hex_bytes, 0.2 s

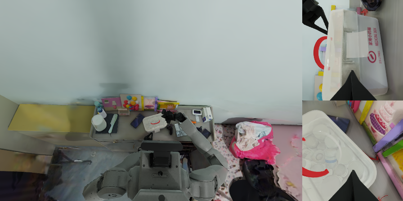R 119 1286 489, -66 69 30, 41 0 91, 0. L 16 1346 341, 43 12 89, 3 99 -15, 0. Camera 1426, 1 89 46, 100 -1 0

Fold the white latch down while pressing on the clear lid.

8057FC805800800800FFF7C8812831806805804FFF
